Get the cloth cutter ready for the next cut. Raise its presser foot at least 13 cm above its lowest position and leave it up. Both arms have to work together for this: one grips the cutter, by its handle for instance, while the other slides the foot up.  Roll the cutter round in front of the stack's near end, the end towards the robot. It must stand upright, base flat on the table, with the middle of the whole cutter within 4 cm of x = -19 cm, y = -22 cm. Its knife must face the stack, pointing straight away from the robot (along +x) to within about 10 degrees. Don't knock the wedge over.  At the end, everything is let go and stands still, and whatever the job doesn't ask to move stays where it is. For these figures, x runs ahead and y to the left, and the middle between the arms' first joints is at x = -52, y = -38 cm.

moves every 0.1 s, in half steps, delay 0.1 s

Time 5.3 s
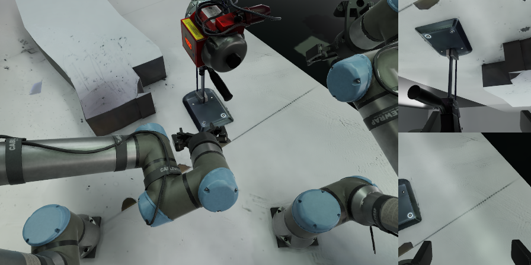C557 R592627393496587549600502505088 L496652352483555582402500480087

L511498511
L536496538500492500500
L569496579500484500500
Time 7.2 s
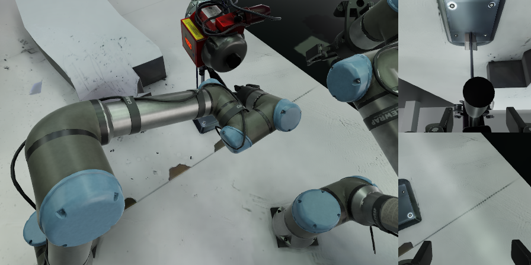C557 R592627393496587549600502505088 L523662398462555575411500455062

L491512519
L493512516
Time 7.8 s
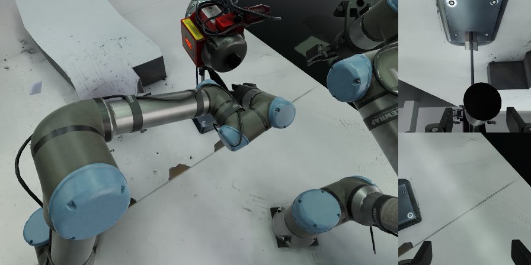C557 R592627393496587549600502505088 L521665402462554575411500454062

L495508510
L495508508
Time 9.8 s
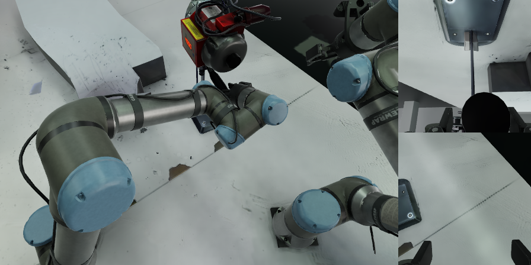C557 R592627393496587549600502505088 L519669407462554575411500454062

hold
hold
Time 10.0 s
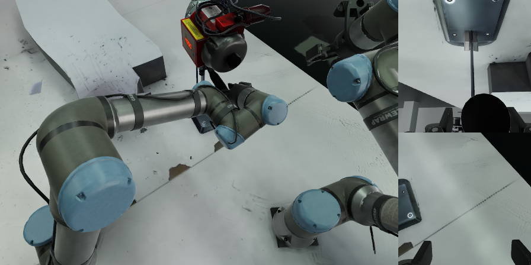C557 R592627393496587549600502505088 L519669407462554575411500454062

hold
L500500500500500500482
L500500500500500500482
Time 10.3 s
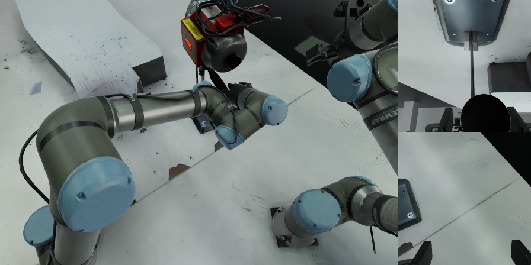C557 R592627393496587549600502505088 L519669407462555575411500454062

L500500500500500500479
L500500500500500500495
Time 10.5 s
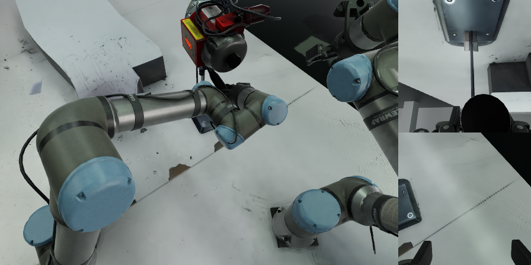C557 R592627393496587549600502505088 L519669407462555575411500454045

L500500502500500500493
hold
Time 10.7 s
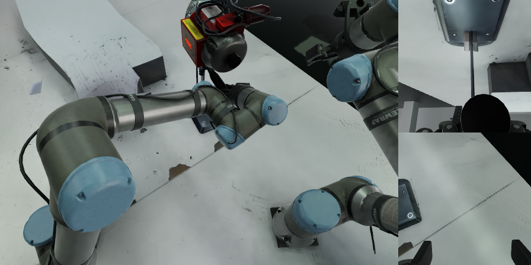C557 R592627393496587549600502505088 L519669407462555575411500454041

L500500502500500500495
hold
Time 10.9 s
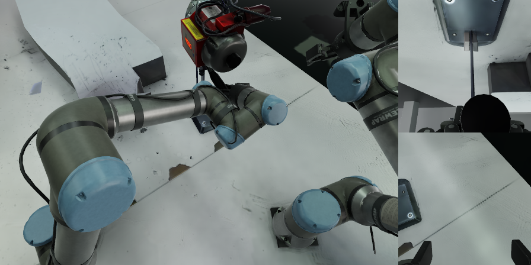C557 R592627393496587549600502505088 L519669407462555575411500454038

L500500500500500500495
L500500500500500500495
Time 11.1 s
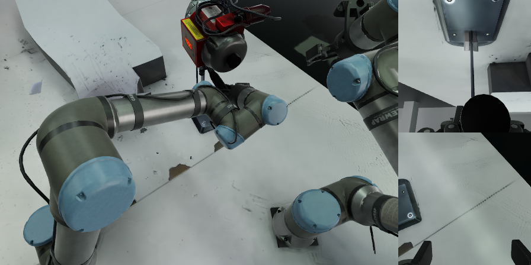C557 R592627393496587549600502505088 L519669407462555575411500454038

L500500500500500500490
hold
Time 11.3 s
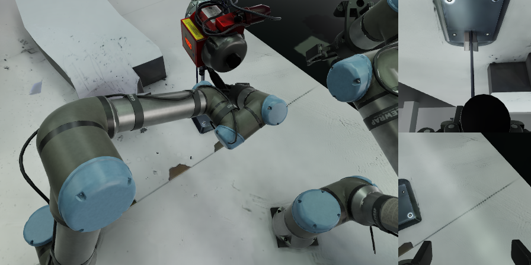C557 R592627393496587549600502505088 L519669407462555575411500454038

hold
hold
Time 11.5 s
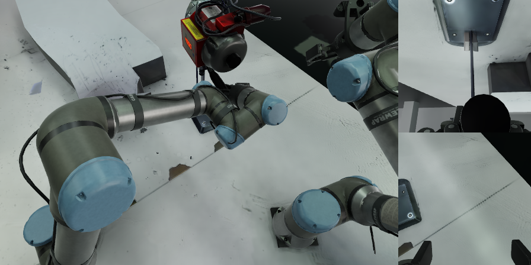C557 R592627393496587549600502505088 L519669407462555575411500454038

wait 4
R500500500500500500460 L498500500
R500500500500500500460 L498500498
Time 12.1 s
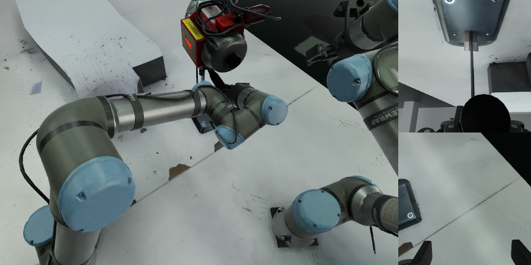C557 R592627393496587549600502505087 L519669407462555575411500454038

R500500500500500500460 L496500494
R500500500500500500460 L493500491500502500490
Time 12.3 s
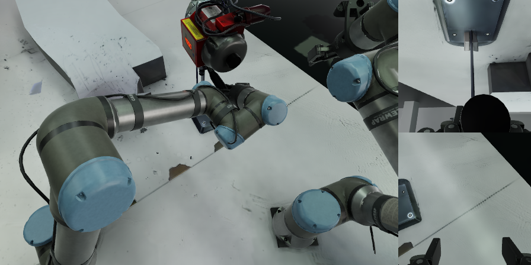C557 R592627393496587549600502505063 L519669407462554575411500454038

R500500500500500500474 L491500487
R500500500500500500483 L491500485500504500490
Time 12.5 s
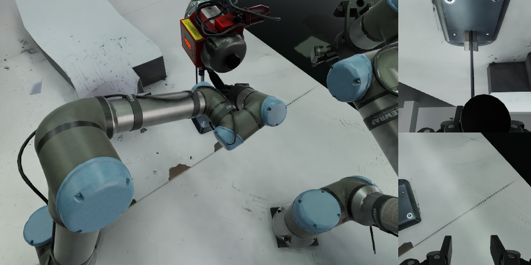C557 R592627393496587549600502505042 L518669407462554575411500455038

R500500500500500500493 L491500483
L489500481500504502490
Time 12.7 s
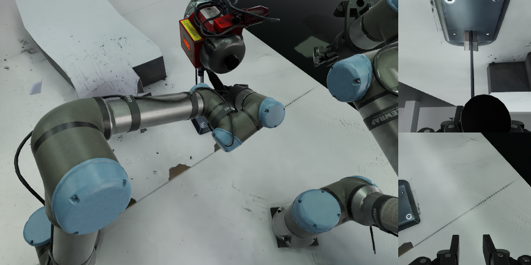C557 R592627393496587549600502505030 L517669405463554575411500455038

L487500479
L487500479500504500490
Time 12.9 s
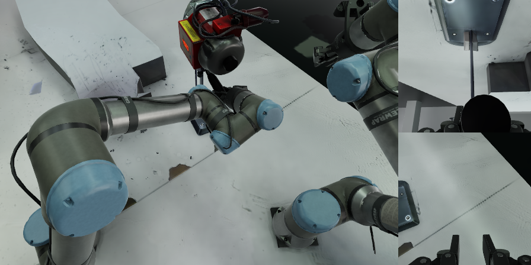C557 R592627393496587549600502505030 L516669404463554576410500456038

L487500479498504500490
L487500481
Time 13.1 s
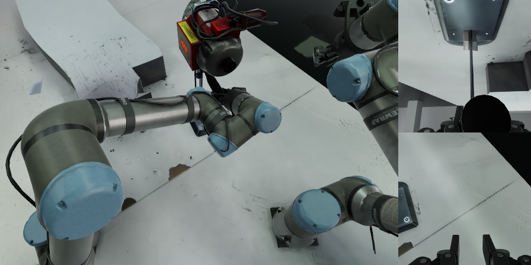C557 R592627393496587549600502505030 L515669402464554576410500457038

L487500479498504500490
L487500481
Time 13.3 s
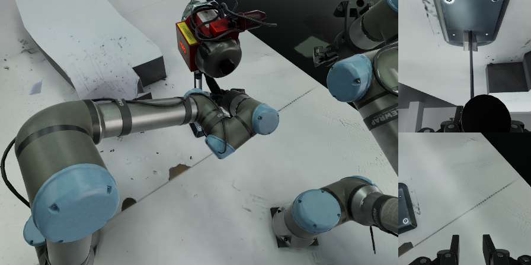C557 R592627393496587549600502505030 L514669401465554576409500458038

L487500481500506500490
L489500481
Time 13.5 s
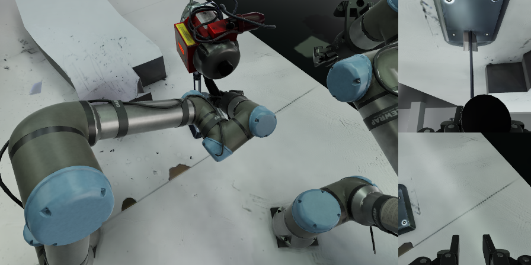C557 R592627393496587549600502505030 L513669399466554576409500459038

L487500479
L489500481500504500490
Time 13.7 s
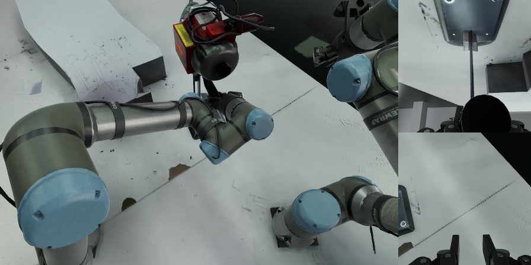C557 R592627393496587549600502505030 L511669398467554577408500460038

L485500481
L487500481
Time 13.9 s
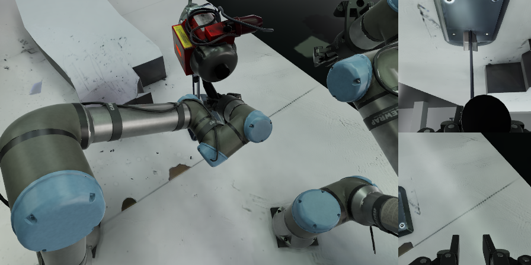C557 R592627393496587549600502505030 L510669396468554578408500461038

L485500479500504500490
L487500481
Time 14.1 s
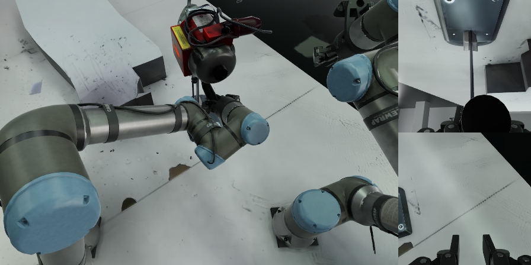C557 R592627393496587549600502505030 L509669394468554578408500462038

L485500481
L487500483498504500490
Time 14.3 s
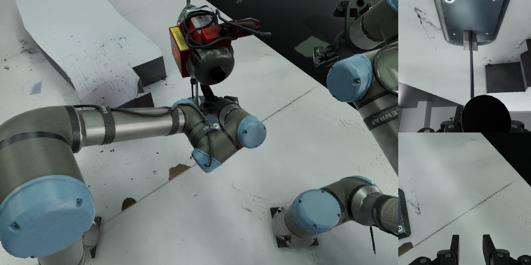C557 R592627393496587549600502505030 L508669393469554578407500463038

L485500481
L487500483
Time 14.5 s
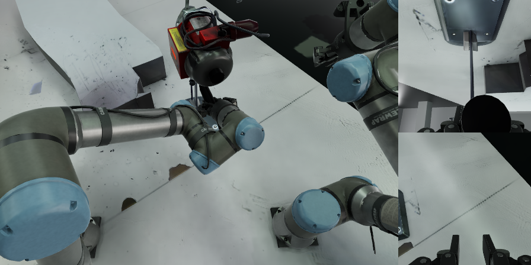C557 R592627393496587549600502505030 L507669391470554578407500464038

L485500481500502500490
L485500481500504500490
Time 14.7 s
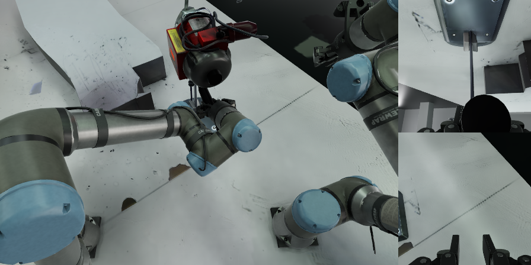C557 R592627393496587549600502505030 L506669390471555579406500465038

L485500481
L487500483500504500490
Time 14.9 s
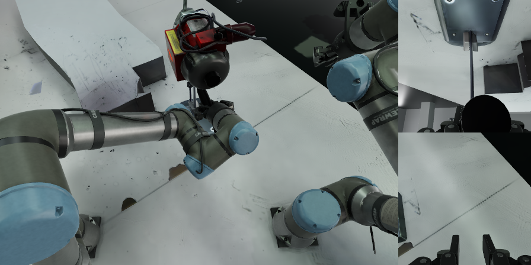C557 R592627393496587549600502505030 L504669388472554579406500466038

L485500483
L485500483500504502490
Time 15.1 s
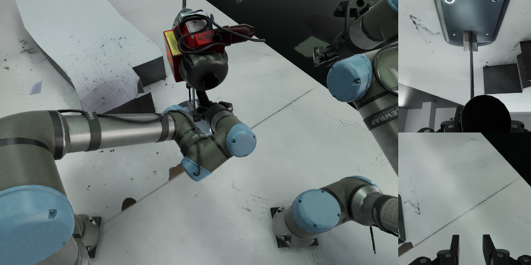C557 R592627393496587549600502505030 L503669387472554579406500467038

L485500481
L485500481500504500490
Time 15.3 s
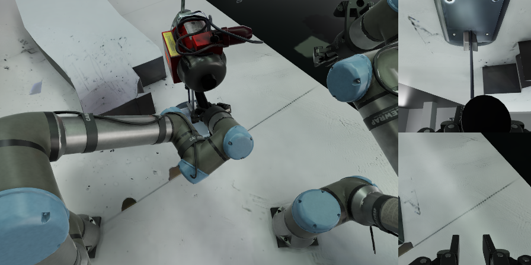C557 R592627393496587549600502505030 L502669386473554580405500468038

L485500481
L485500483500504500490
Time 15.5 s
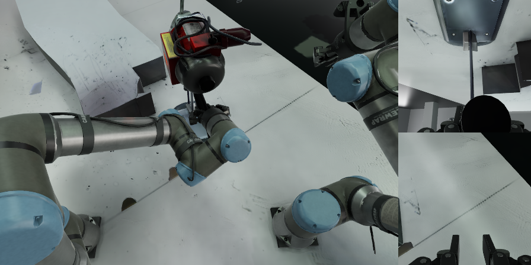C557 R592627393496587549600502505030 L500669384474554580405500469038

L485500483
L485500483500504500490
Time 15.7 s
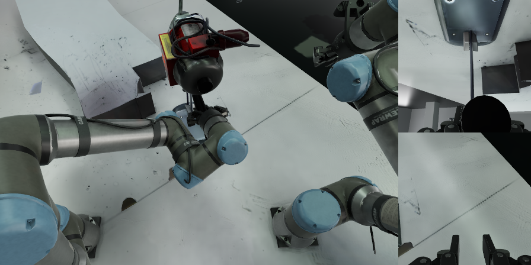C557 R592627393496587549600502505030 L499669383474554580405500469038

L483500483500504500490
L483500483
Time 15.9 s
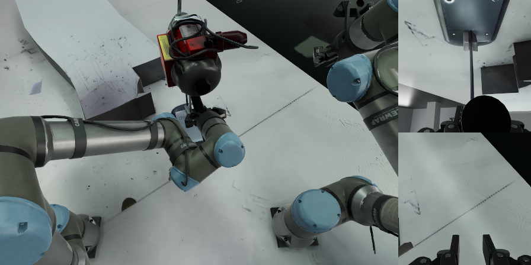C557 R592627393496587549600502505030 L498669381475554580404500470038

L483500483498504500490
L485500485
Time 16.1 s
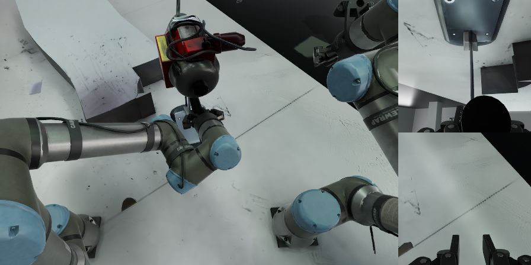C557 R592627393496587549600501505030 L496669380476554581404500471038

L485500485500504500490
L485500485
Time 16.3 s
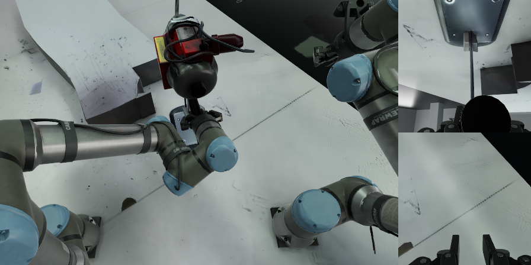C557 R592627393496587549600501505030 L495669379477555581404500472038

L483500483500504502490
L483500483
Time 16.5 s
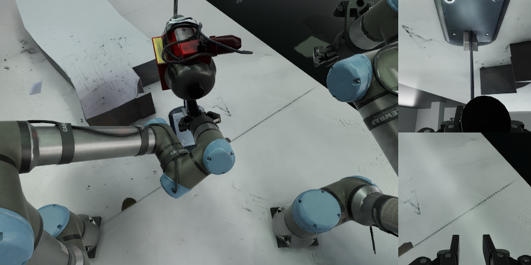C557 R592627393496587549600501505030 L494669377478554581404500473038

L483500483500504500490
L483498485
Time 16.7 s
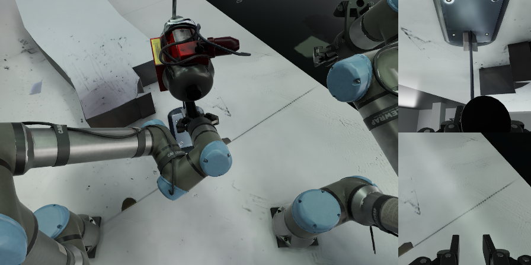C557 R592627393496587549600501505030 L492669376478554581403500474038

L483498485500504500490
L483498485
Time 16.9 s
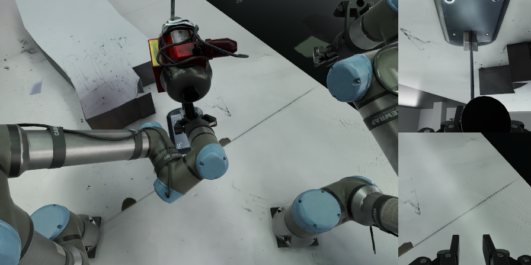C557 R592627393496587549600501505030 L491669375479554581403500475038

L483498485
L483498485500502500490
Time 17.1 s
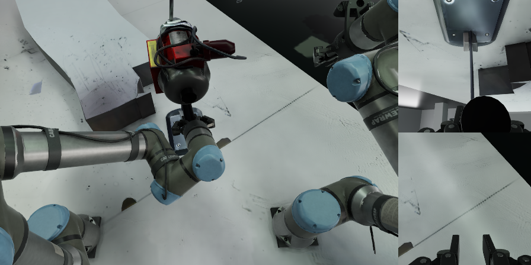C557 R592627393496587549600501505030 L489669373480554581403500476038

L483498485
L483498485500504500490
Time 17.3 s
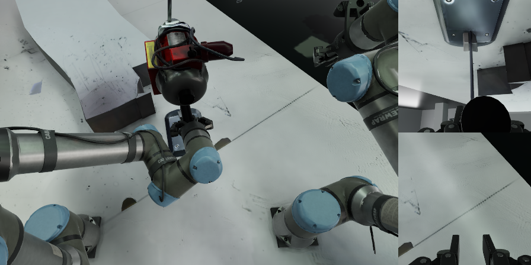C557 R592627393496587549600501505030 L488669372480554582403500476038

L483498485
L483498485500504500490
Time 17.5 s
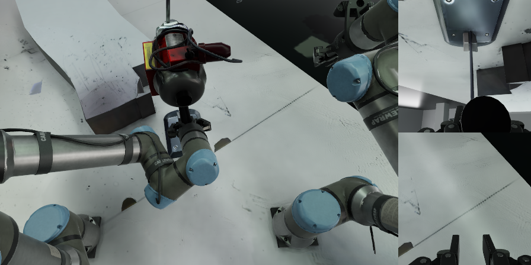C557 R592627393496587549600501505030 L486669371481554582403500477038

L483498487
L483498487500504500490
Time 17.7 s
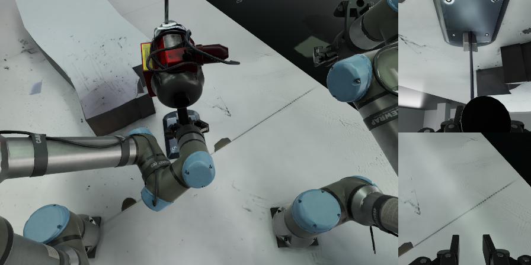C557 R592627393496587549600501505030 L485669370482555582402500478038

L483498487
L481498485
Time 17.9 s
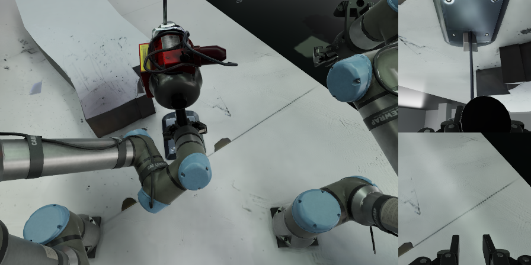C557 R592627393496587549600501505030 L483669368483555582402500479038

L481498485500502500490
L481498487
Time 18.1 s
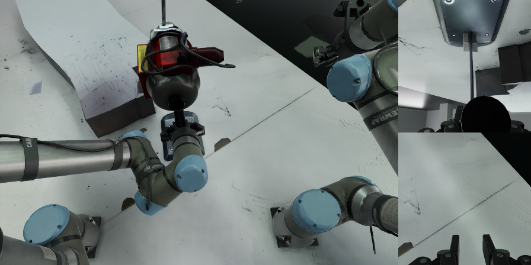C557 R592627393496587549600501505030 L482669367483555582402500480038

L483498487500504500490
L483498487
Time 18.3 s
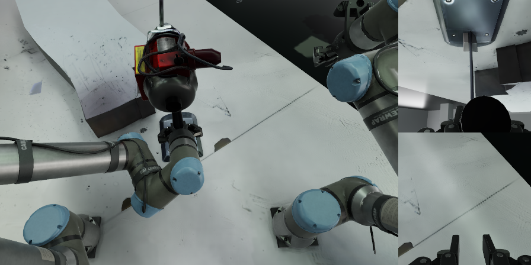C557 R592627393496587549600501505030 L480669366484555582402500481038

L481498487
L481498487502502500490
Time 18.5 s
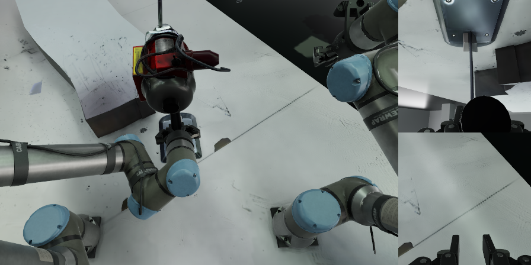C557 R592627393496587549600501505030 L479669365485555582402500482038

L481498487
L481498487500504500490
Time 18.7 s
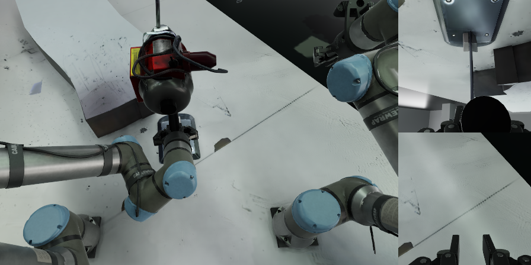C557 R592627393496587549600501505030 L478669364485555582402500482038

L481498487
L481498489
